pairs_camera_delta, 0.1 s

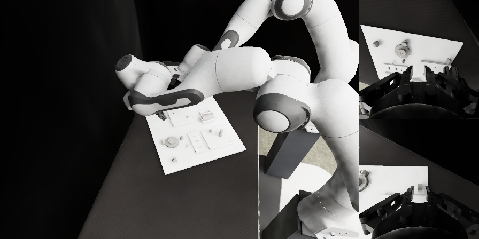R -74 -88 1175, -53 69 49, -35 -70 62, 29. L -79 -22 1016, 31 49 81, -47 -66 58, 29. Camera 890, 0 -66 -75

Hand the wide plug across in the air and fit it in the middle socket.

R: position x=+1 y=+3 z=+3 rotation rx=-0.1 ry=+0.1 rz=+0.0 grip=+1
